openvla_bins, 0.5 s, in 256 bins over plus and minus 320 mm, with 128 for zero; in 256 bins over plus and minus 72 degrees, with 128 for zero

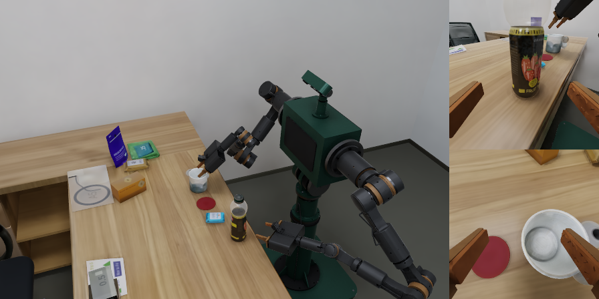R -118 100 1930, -66 66 36, -11 -56 82, 61. L 158 329 1650, -83 -16 54, 54 -48 69, 72. Base. Head 0 48. Camera 1314, 0 -83 -56

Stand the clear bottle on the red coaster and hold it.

128 128 128 128 128 128 219 110 122 140 135 123 137 255 128 128 128 128 128
